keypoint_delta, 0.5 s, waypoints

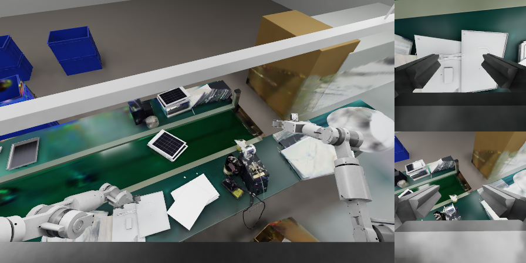R 439 716 650, -1 65 76, 100 3 -1, 74. L -390 1131 370, 1 99 15, 95 -6 31, 74. Base. Camera 1265, 0 77 63, 100 0 0

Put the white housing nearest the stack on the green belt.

R499502499499499500499500500 L505506508483508470513499479 B500500500
